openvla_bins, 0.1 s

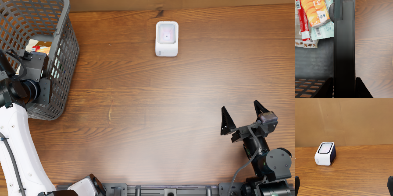R 274 28 730, -23 -90 37, 97 -17 17, 101. L -303 -35 725, -1 -18 98, 99 15 4, 23. Camera 915, -5 -33 -94

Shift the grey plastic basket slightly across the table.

128 128 128 128 128 128 254 130 127 128 128 127 126 0
